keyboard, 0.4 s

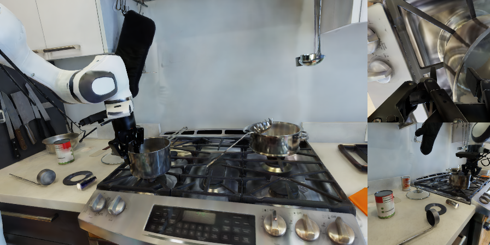R -205 299 708, 5 100 7, 56 -9 82, 44. Camera 426, -2 25 97, 100 9 0

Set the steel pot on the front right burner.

> x4
